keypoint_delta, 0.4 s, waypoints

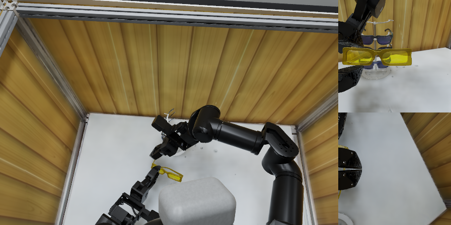R -61 1101 338, -59 80 -9, 31 33 89, 0. L -31 1096 269, 51 42 75, -17 90 -39, 34. Camera 1270, 1 89 45, 100 -1 0

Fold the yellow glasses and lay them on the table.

R519504488500500501500500501 L481499510500492504497510496
